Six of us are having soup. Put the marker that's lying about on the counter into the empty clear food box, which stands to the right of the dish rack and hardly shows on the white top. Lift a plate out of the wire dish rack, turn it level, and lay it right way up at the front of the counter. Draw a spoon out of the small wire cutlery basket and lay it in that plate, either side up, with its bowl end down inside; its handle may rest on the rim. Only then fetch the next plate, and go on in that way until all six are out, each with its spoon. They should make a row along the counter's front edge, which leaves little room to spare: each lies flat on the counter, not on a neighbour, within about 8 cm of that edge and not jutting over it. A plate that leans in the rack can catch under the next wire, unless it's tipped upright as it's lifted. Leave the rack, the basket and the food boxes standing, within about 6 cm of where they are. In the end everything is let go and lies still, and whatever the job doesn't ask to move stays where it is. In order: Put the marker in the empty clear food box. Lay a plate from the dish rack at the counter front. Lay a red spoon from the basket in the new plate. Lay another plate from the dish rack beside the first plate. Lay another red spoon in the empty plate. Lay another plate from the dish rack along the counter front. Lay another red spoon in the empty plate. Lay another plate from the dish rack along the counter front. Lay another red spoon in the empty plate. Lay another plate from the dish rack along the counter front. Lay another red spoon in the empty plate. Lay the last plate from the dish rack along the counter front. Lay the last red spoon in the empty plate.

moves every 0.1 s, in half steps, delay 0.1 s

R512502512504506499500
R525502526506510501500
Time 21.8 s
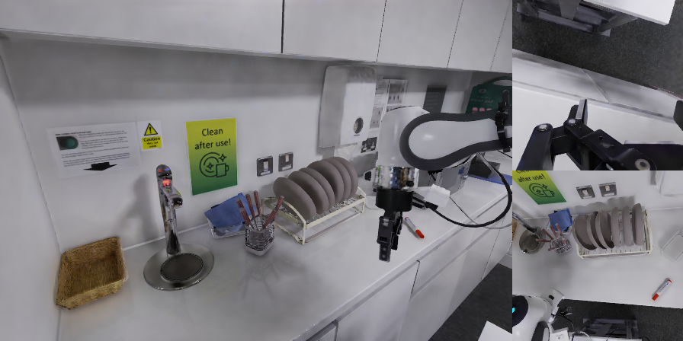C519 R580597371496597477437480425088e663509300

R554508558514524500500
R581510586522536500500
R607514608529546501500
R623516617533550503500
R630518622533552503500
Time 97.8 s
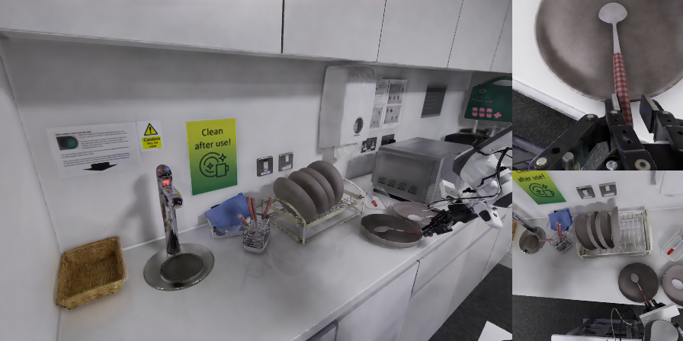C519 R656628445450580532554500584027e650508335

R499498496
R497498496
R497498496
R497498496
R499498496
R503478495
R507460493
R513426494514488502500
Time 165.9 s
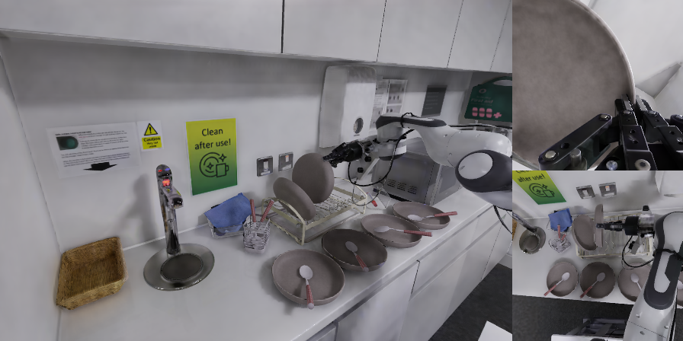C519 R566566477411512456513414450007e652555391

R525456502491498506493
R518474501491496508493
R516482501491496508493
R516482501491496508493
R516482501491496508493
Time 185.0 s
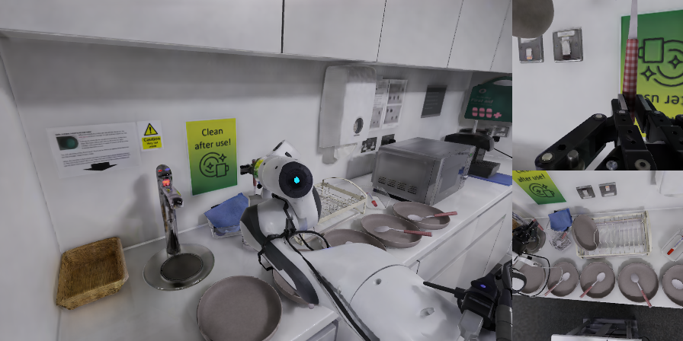C519 R500563444477524595403499477014e572570289

R494502501
R494500501
R496498503
R496498503
R498498502
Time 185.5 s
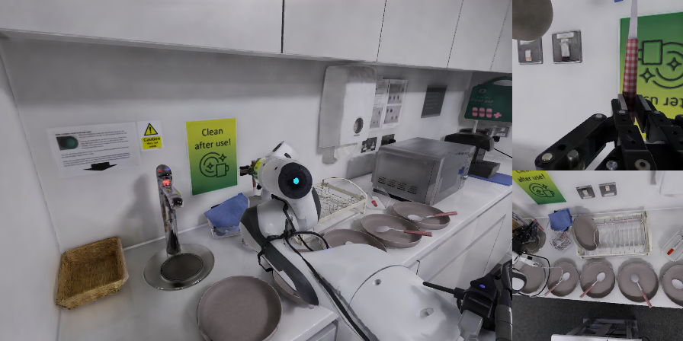C519 R500564443477524594403499477014e572569289

R498498502
R498498502
R499498504
R502478500
R504458497
R506428485502486489490
R506404473503472479490
R498412440501454467490
R488430407495440460490
R481472373492426451490
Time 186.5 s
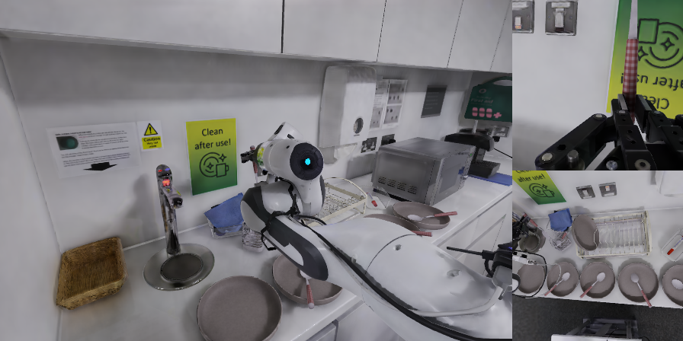C519 R499549441469521593407512466014e577557289

R475508352488416443490
R478542345488410439490
R487564350485406438490e721302587
R497586363484408440490
R499608370482408440490
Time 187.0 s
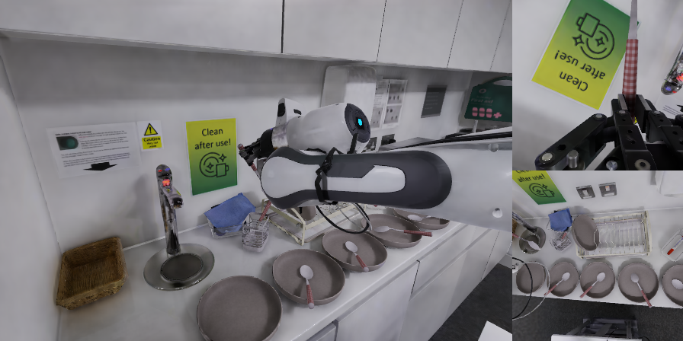C519 R493543414441536572443544431014e604524289

R492630368485410438490
R487632360492410439490
R486624356498414440490
R491610360503418443490
R498604365505422444490
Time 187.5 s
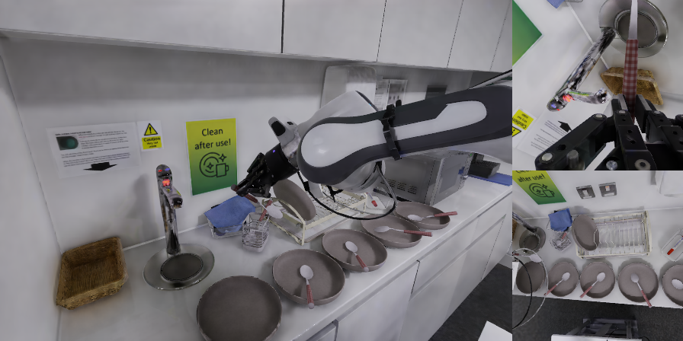C519 R491565391432566530508548413014e625510304

R501600370505422444490
R500600376505424446490e503494577
R496600379503424447490
R493602386502428451490
R492572418496448466490
